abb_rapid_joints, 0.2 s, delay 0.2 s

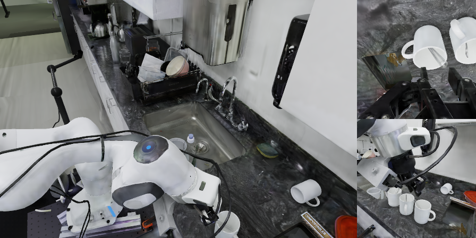R joints 5 -67 -69 -158 -58 133 -8, 273 -326 328, 47 -10 -88, 20 98 0, 30. Camera 17 -608 949, 36 71 -61, 89 -45 1
MoveAbsJ [4.8,-66.6,-68.9,-158.0,-58.5,132.8,-8.2], vmax, fine, tool0;
g_MoveTo 30.1;

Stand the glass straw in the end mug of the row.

MoveAbsJ [3.1,-71.0,-60.3,-155.3,-51.0,124.1,-10.5], vmax, fine, tool0;
g_MoveTo 52.5;
